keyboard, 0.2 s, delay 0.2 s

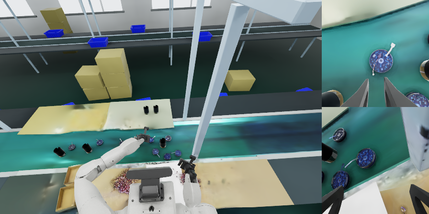R 169 1188 498, -4 62 78, 87 41 -28, 89. L -180 1173 736, 16 80 58, 96 0 -26, 21. Camera 1291, -3 71 70, 100 4 0

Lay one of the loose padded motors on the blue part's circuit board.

esc
